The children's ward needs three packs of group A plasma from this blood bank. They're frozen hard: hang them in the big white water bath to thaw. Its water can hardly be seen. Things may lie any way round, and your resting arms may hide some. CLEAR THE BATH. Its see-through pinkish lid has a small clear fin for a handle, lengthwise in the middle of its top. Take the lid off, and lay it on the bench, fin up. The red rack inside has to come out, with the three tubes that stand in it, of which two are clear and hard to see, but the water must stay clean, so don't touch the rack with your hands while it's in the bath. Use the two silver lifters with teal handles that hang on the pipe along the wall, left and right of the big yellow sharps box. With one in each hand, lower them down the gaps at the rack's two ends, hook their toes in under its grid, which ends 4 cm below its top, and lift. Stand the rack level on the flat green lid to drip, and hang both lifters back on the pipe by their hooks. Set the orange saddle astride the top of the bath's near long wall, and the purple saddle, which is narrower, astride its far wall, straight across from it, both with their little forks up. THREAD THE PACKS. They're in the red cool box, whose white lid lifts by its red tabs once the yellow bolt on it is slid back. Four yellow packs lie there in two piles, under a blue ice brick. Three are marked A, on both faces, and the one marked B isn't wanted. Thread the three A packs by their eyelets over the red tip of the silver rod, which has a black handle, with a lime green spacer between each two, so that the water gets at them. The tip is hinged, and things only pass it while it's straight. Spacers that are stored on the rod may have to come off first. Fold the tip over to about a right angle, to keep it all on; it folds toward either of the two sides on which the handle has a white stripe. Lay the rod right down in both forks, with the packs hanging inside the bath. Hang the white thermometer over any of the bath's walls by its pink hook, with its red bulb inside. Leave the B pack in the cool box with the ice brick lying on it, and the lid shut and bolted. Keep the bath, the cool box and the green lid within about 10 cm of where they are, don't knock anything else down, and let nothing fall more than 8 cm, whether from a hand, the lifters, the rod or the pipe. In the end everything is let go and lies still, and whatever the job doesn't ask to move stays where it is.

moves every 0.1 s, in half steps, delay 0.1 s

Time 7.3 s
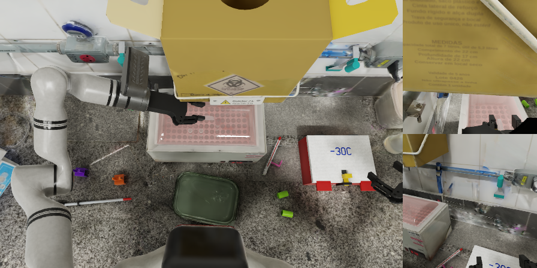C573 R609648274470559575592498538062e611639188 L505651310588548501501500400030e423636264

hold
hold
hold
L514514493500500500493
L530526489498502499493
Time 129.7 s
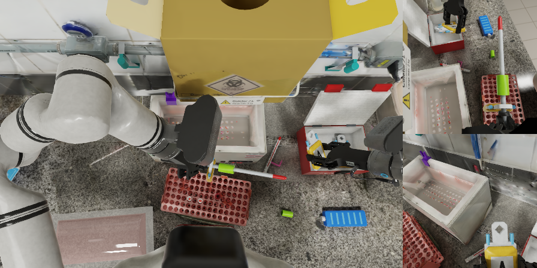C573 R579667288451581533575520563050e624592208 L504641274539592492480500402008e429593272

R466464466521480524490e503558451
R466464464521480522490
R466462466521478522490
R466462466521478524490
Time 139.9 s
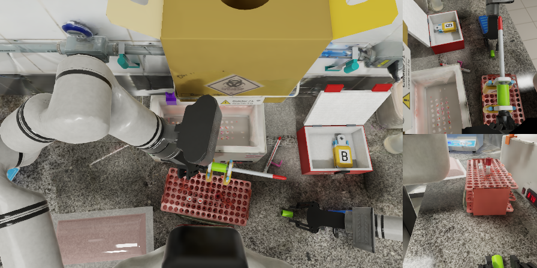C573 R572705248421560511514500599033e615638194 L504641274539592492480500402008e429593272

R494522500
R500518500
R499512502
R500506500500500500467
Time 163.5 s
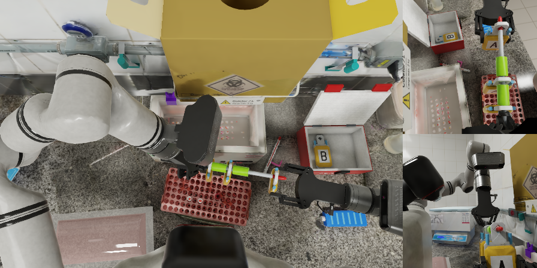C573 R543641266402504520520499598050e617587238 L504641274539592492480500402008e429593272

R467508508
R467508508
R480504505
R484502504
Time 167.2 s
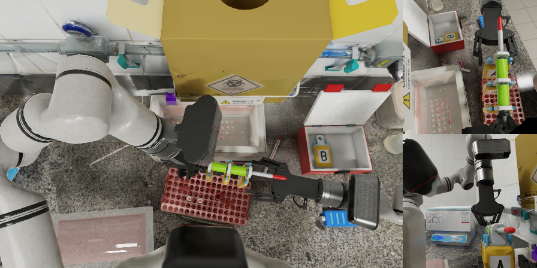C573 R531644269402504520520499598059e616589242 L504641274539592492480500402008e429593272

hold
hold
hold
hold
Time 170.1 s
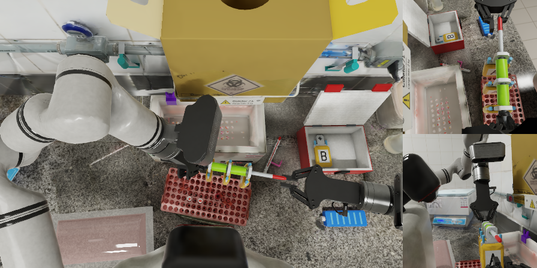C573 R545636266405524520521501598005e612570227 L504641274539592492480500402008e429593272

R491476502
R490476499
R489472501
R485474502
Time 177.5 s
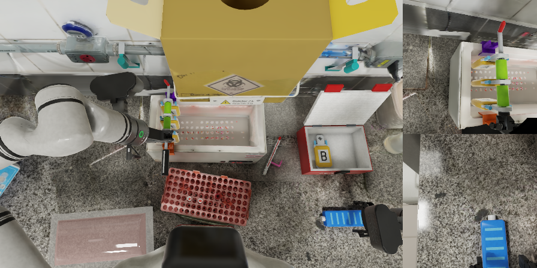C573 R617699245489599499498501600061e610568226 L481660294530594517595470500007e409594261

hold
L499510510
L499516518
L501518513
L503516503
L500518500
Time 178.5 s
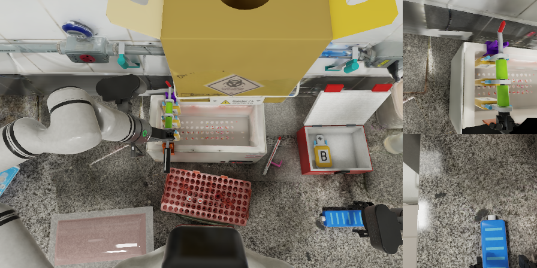C573 R617699245489599499498501600061e610568226 L482667296530594517595470500007e409597262

L501512498
L500506500502500501514
L500504500500500500513
L499502498500500500510
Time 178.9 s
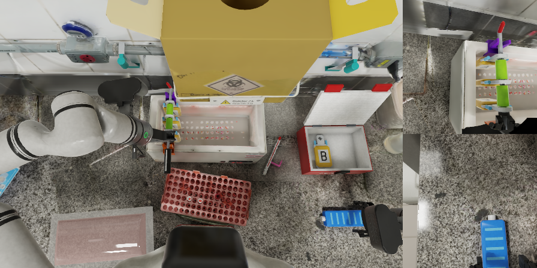C573 R617699245489599499498501600061e610568226 L482668297530594518595469500014e409599262

hold
L497502497
L496502499
hold
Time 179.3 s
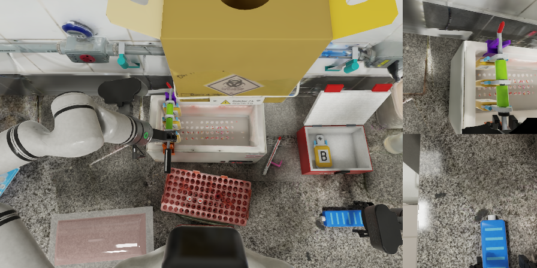C573 R617699245489599499498501600061e610568226 L482669297530594518595469500019e409598262

L491480494
L486460490
L490442497500500500520
L495434503500500500520
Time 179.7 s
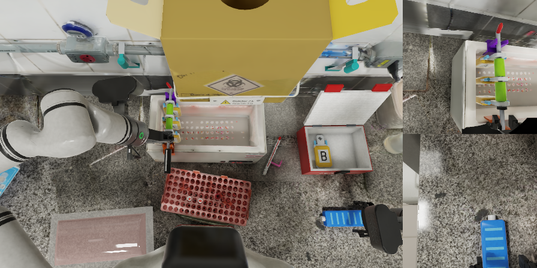C573 R617699245489599499498501600061e610568226 L480663295530594517595469500023e408596261

L501458504502500501512
L501488502
hold
hold
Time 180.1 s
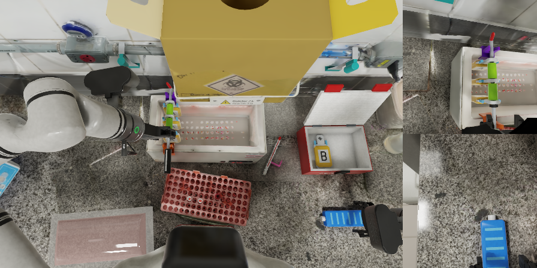C573 R617699245489599499498501600061e611569227 L480657295530594517595469501039e409592261

hold
R496530499
R494560498
R493552496
R495534495
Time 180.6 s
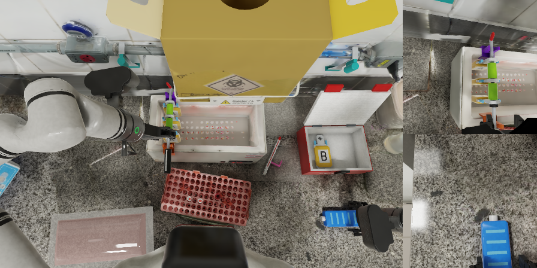C573 R616705245489599499498500600061e612572230 L480657295530594517595470500039e409592261

R498526499
R500520500
R499512502
R499506502502498501460
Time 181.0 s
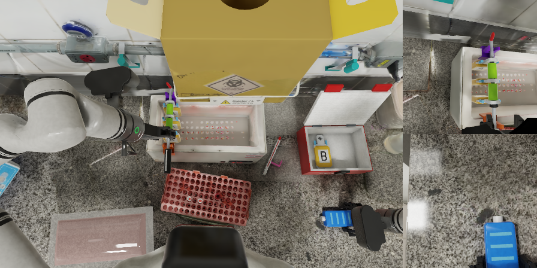C573 R616710245489599499498501600061e614576233 L480657295530594517595470500039e409592261

R499502502502498501460
R500500500500500500460
R500500500501500498460
R500500500501500498460
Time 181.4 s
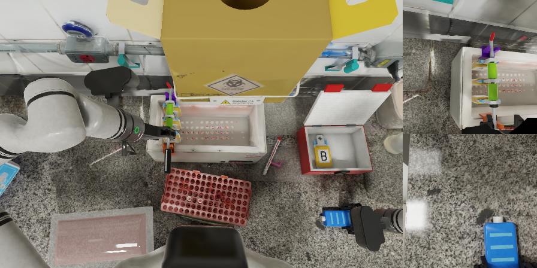C573 R616711245489599500498500600048e614577233 L480657295530594517595470500039e409592261

R499500502500500500460
R499450502
R499402502
R503428511
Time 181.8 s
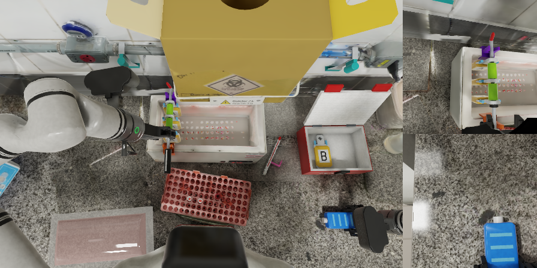C573 R616705244489599498499502600048e613573231 L480657295530594517595470500039e409592261

R503476513
R498498501
hold
hold
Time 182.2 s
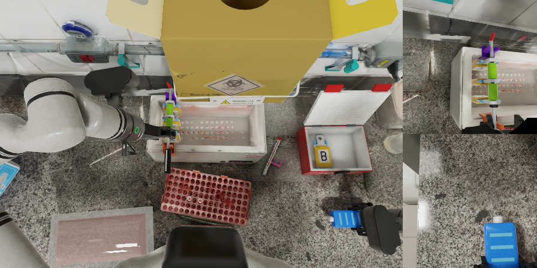C573 R616699245489599499498500600048e610568226 L480657295530594517595470500039e409592261

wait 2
R495468536
R491436574
R492426601504496499490
R488432598
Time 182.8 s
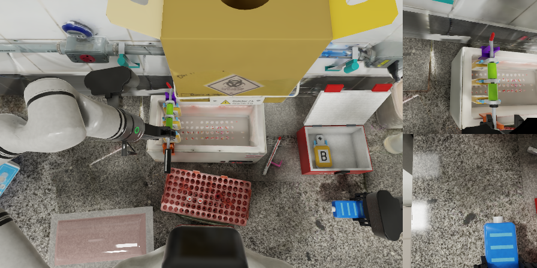C573 R615691254489599499500501600048e608566227 L480657295530594517595470500039e409592261

R488450586
R487468573
R487474565
R490484545
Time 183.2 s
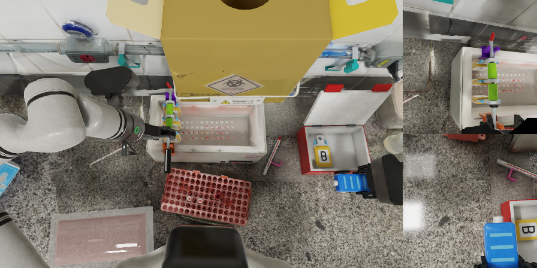C573 R614681271490599500499500600048e606565232 L480657295530594517595470500039e409592261

R490498547
R490506561
R485510573498498499490
R487510542
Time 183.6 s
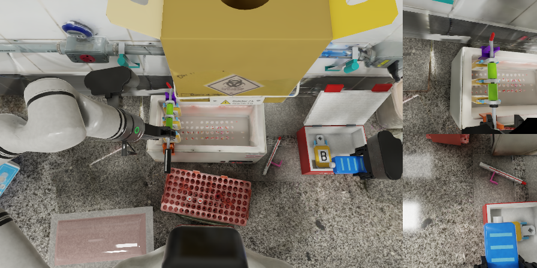C573 R612679284490600501498499600048e604568241 L480657295530594517595470500039e409592261

R487528534
R491544541
R487554548
R488538528
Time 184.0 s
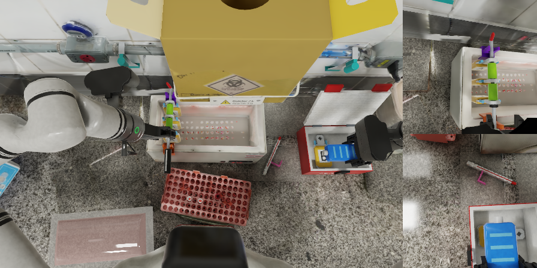C573 R611685293490600500498500600048e602575250 L480657295530594517595470500039e409592261

R492546508
R497564505
R495566503
R492554500
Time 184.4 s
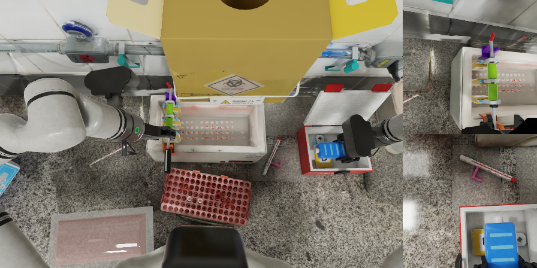C573 R610696296490600499497500600048e602582256 L480657295530594517595470500039e409592261

R487546501
R488532499
R490518497e508514500
R496508501501500502514e509508496
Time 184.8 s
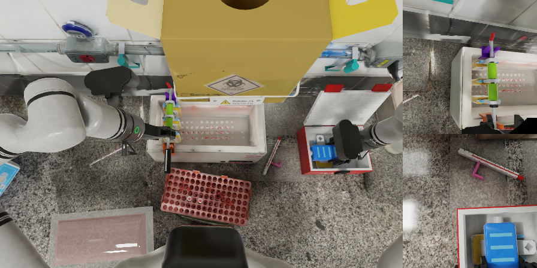C573 R608704296490600499497500600048e602586258 L480657295530594517595470500039e409592261

R501504498499498502508
R502502499500500500506
hold
hold
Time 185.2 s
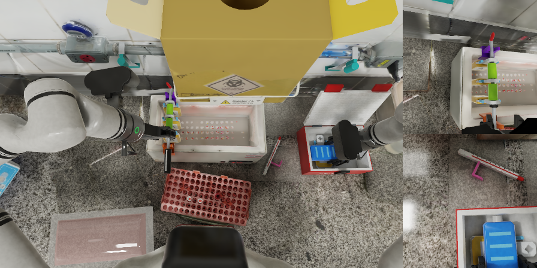C573 R608704296489599500497500600056e602587258 L480657295530594517595470500039e409592261

hold
R500452500
R500402500
R500428506
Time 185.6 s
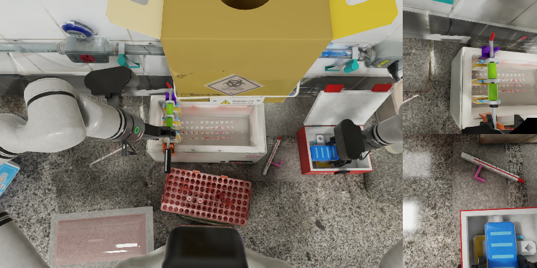C573 R608698295489599499497501600056e602584257 L480657295530594517595470500039e409592261

R501478504
hold
hold
hold
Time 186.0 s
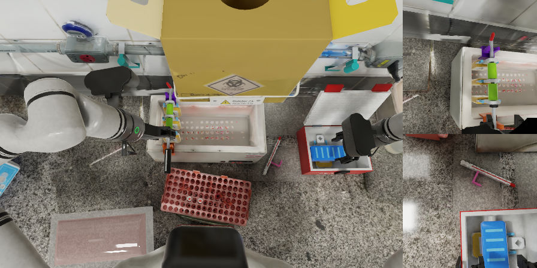C573 R608692296489599500497500600056e602579254 L480657295530594517595470500039e409592261

R494484509503514503500
R489470518506530508500
R487462526510534509500
R489462524510534509500
R489462526510532509505
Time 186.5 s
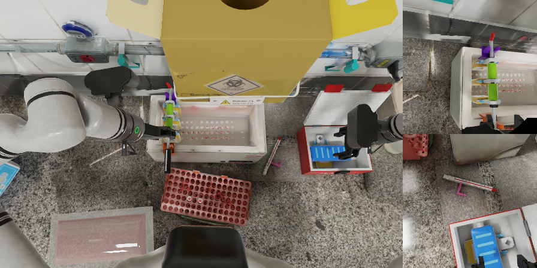C573 R606687299485599507518496598056e602576251 L480657295530594517595470500039e409592261

R489462524508532508505
R488462524510532509505
R487462526510534509500
R489460526510534509500
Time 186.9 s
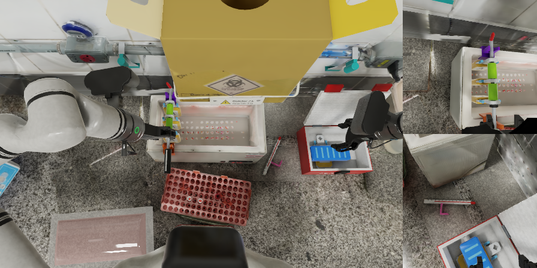C573 R603679304482597517542492590061e603572247 L480657295530594517595470500039e409592261

R487460527510532509500
R489462526510532509500
R487462526510532509500
R487462526510534509500
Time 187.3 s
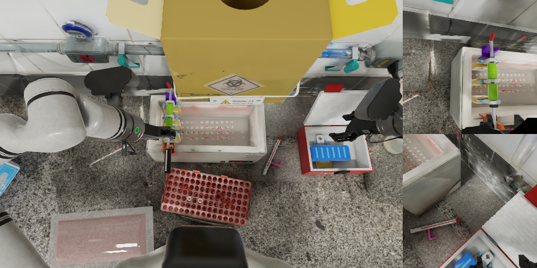C573 R601672309481594528565491576061e602567242 L480657295530594517595470500039e409592261

R487460527511532507500
R488460528511532507500
R488460530510532509500
R488462528510530509500
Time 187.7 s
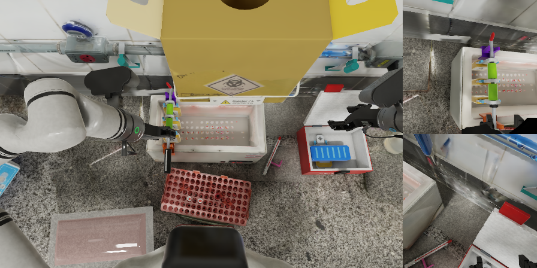C573 R599664314484591538583491556061e601563237 L480657295530594517595470500039e409592261

R487464527511530507500
R486464529511532507500
R483462533511530507500
R485462533511530507500
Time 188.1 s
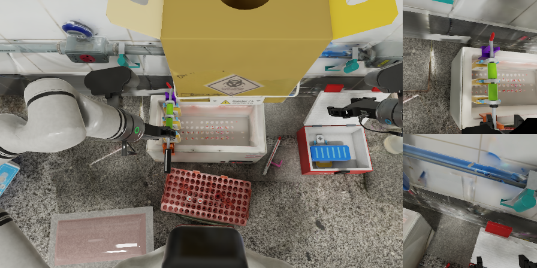C573 R597657319489588547595494532061e598559234 L480657295530594517595470500039e409592261

R483464533509530506500
R481466532509530506500
R481468532511528507500e474484504
R485480519505514503500e487492501
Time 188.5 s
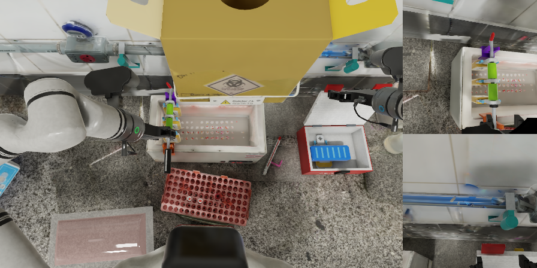C573 R595650326497584554600500506061e594556233 L480657295530594517595470500039e409592261

R492494506
hold
hold
hold
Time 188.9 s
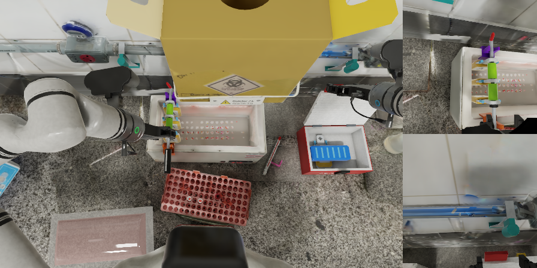C573 R593649327498583556600500503061e592556234 L480657295530594517595470500039e409592261

hold
R500516508
R500530516
R501534519
R501532519
R500526515
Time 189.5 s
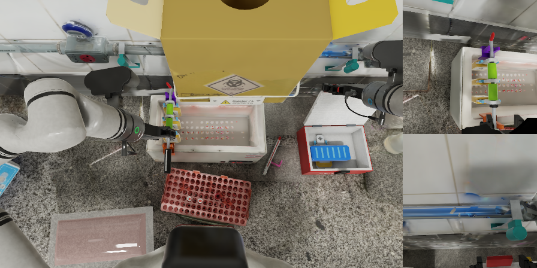C573 R593654331498583556600500503061e592557238 L480657295530594517595470500039e409592261

R499520510
R500510506500500500495
R501504502500500500495
R500500500500500500494
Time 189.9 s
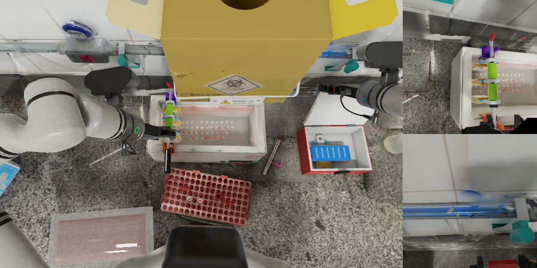C573 R593657333498583555600500503059e591559242 L480657295530594517595470500039e409592261

R499498502500500500494
R499498502502500501494
R498498501502500501494
R499500498500500500494
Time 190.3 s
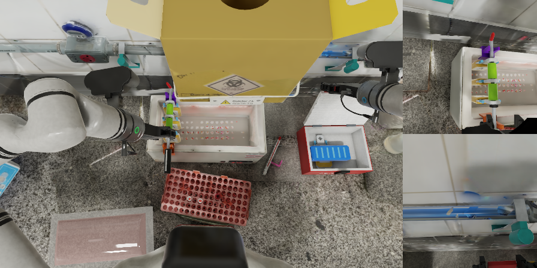C573 R593657333498583556600500503051e591559242 L480657295530594517595470500039e409592261

R500500500500500500494
R501500498500500500494
R500500500500500500494
R500500500500500500494
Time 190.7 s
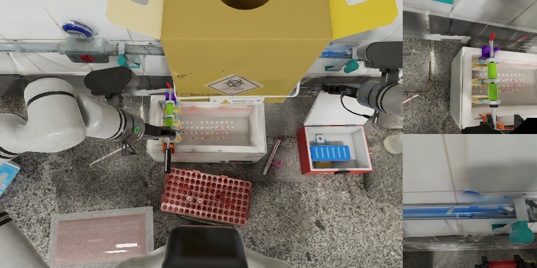C573 R593657333498583556600500503044e591559242 L480657295530594517595470500039e409592261

R498500499500500500494
R498500499500500500495
R498500499500500500495
R499496487498500499507
R499492473496500501500
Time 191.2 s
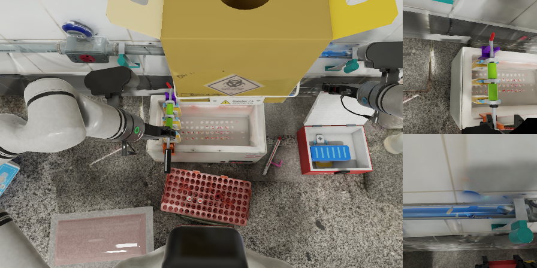C573 R593657332499583556600500502044e591558241 L480657295530594517595470500039e409592261

R501488451492498500500
R501488434490498499500
R501492428487500501500
R501498428487500501500
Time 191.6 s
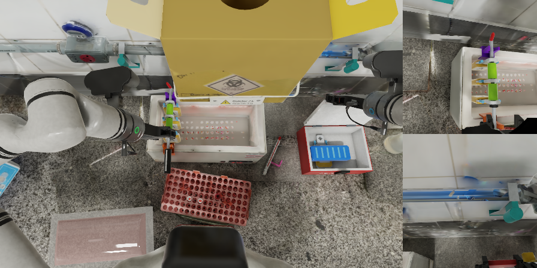C573 R594655322499586550600500503044e592556234 L480657295530594517595470500039e409592261

R501500442490500499500
R501506442492498500500
R500512436490498499500
R501512442492500500500
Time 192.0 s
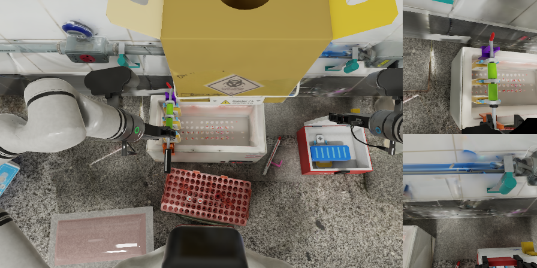C573 R594656308499590543600500503044e595555226 L480657295530594517595470500039e409592261

R500518446492500500500
R501526442490498499500
R501526449490498499500
R500532452492500500500
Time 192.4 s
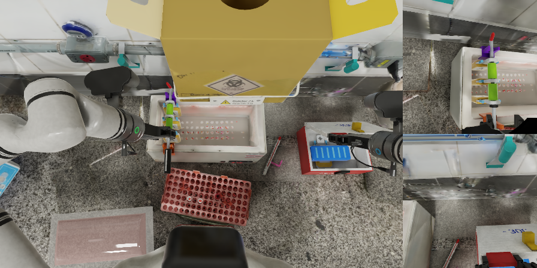C573 R594661296499593536600500503044e598556220 L480657295530594517595470500039e409592261

R501540449492500500500e517510490
R501536457492500500500
R500542461489500501500
R501552457487500501500
